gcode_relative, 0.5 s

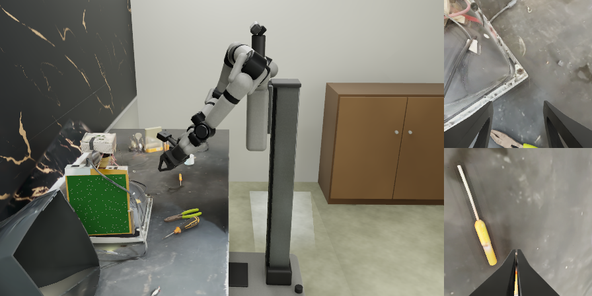R 407 35 72, 33 10 -94, 94 -3 33, 2. L 392 362 203, 64 -32 -70, -45 -89 0, 49. Base. Camera 91 1887 842, 5 -94 -34, -100 -5 0

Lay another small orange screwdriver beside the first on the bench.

T1 G91 G1 X-2.3 Y55.7 Z-14.5 A-9.0 B2.4 C5.0 S0.0
T2 G91 G1 X0.0 Y0.0 Z0.0 A0.0 B0.0 C0.0 S49.6
